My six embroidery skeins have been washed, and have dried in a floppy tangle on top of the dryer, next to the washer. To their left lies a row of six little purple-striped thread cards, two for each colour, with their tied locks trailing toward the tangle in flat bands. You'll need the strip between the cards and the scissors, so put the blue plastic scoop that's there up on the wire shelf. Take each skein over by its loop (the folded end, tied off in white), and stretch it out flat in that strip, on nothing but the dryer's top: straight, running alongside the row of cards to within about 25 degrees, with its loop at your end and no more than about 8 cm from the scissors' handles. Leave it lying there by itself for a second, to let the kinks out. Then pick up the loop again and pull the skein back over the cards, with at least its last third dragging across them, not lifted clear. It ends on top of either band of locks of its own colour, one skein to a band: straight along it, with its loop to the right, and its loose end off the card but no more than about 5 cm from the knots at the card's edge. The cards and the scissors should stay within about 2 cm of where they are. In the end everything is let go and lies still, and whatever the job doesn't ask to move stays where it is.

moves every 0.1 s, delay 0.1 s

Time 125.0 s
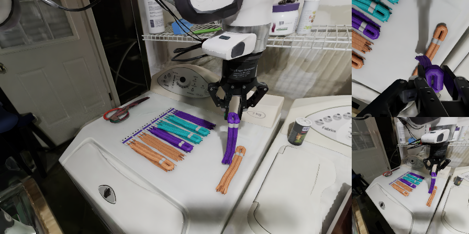C535 R531567344499600504599501486031e412485332

R502479493495500499490
R503487495495500499490
R504491496495500499490
R504492496495500499490
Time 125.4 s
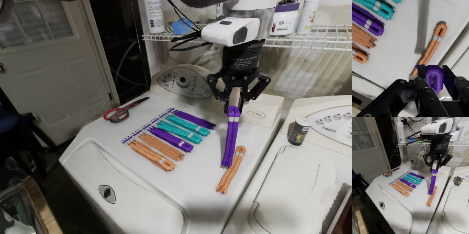C535 R530562343499600504599502486031e412483330

R504492496495500499490
R504492496495500498490
R504493497495501499490
R503495498496501499490
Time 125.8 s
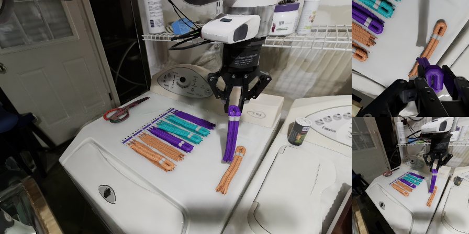C535 R530561342499600503599501487031e412483330

R503498499497502499490
R503501499
R502503499
R501503499
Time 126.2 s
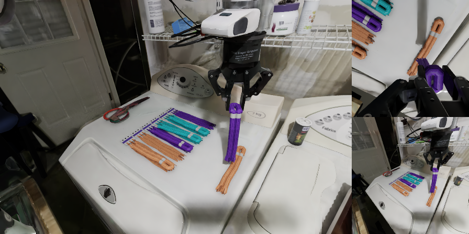C535 R531559342500600500599500486031e411484330

hold
hold
hold
hold
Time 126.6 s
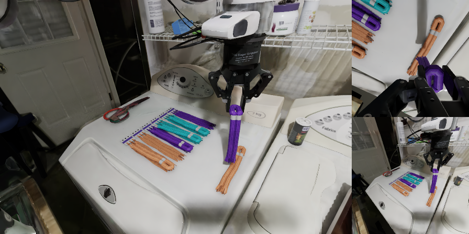C535 R531560342500600499599500485031e412484331

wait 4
R497499506501496500490
R493499511501492500490
R484499525501481500490
R476499535501472500490
R464500550502459500490
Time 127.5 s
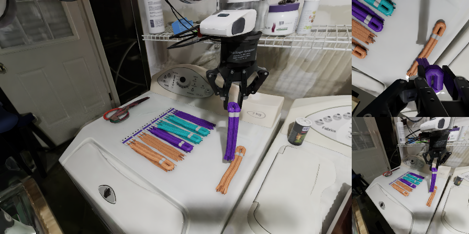C535 R530560346500600498600500494031e410484332

R454502561502450501490
R447503569503443501490
R443503573503440501490
R443503573503438501490
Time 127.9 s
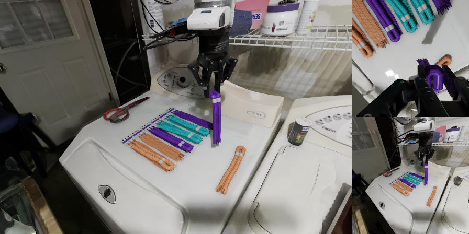C535 R518559365500600497592501540031e404481331

R443502572503437502490
R444502570502436502490
R446502569502436501490
R447503569502437500490
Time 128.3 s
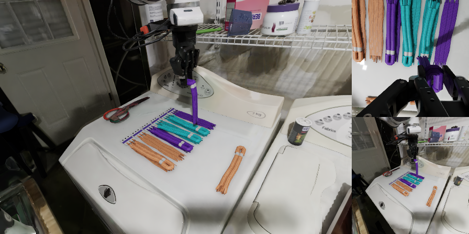C535 R501559389500600498551501586031e398478331

R448502569502437500490
R450501569501437500490
R452500570500436499490
R457504567500439499490
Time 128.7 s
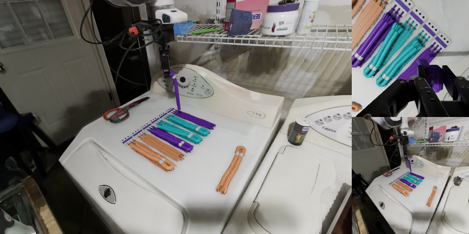C535 R484560412499600501491499600031e395478333

R461509564499442499490
R468523549498452499490
R473534537498460498490
R478547513498472499490
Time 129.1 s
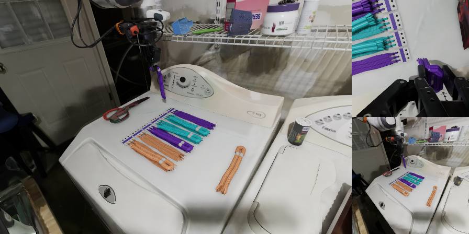C535 R469561430499600502440498580031e393480337

R480554496499481498490
R476559475499488499490
R470559461499492499490
R461556450500495500490
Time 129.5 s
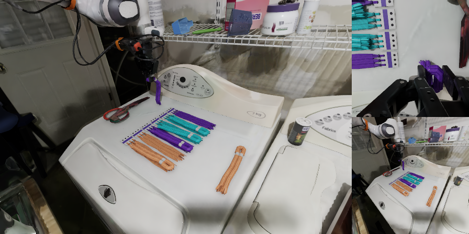C535 R463576432500600499427501569031e391481339

R454551444501496501490
R451548440502497501490
R449546439502498501490
R451542441
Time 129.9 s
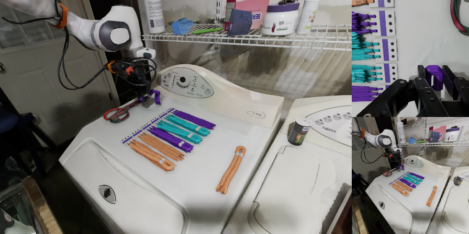C535 R453593419501600498425502567030e388477333

R452539445
R459530453
R465524460
R474514470
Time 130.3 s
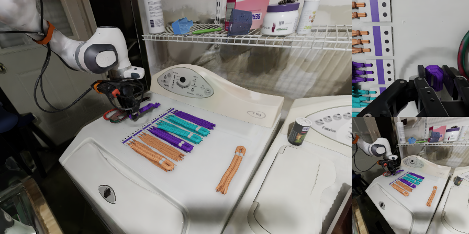C535 R442605405500600498425502566030e387473325

R481508478
R488503486
R492500491
R495500494
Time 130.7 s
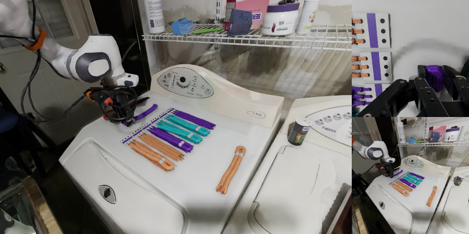C535 R437608400500600499425501566030e386471321

R496500495
R496501495501500499514
R497501495501500499511
R497493495501500500511
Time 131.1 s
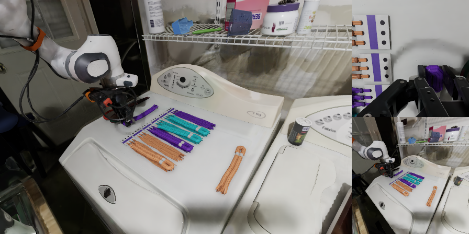C535 R437608400500600499425501566034e386471320

R497485496501500500505
R499477498
R499473498
R498480496
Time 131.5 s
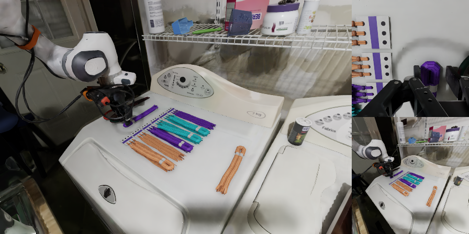C535 R436604400501600501425500566042e386470317

R499487495
R500494494
R500499494497500501500
R501501494497500501500
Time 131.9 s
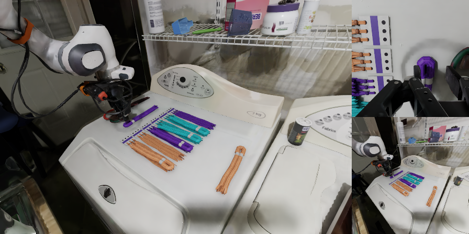C535 R436600400501600502425499566042e386469313

R501501495497500501500
R502500496
R503499498
R503499500
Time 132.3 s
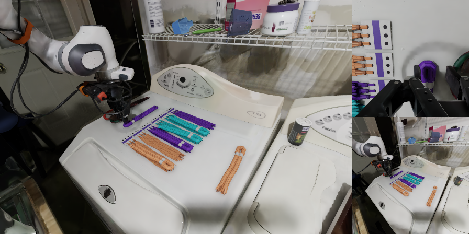C535 R435601399500600500425500566042e386469313

R503498501
R503498502
R502499502
R501500502
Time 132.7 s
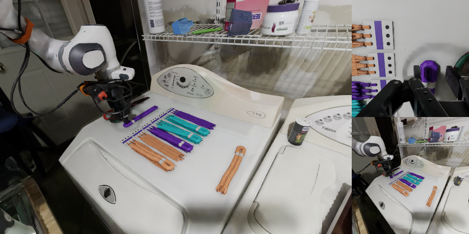C535 R436600398500600500425500566042e386469313

hold
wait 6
R502508503
R504514506
R506520509
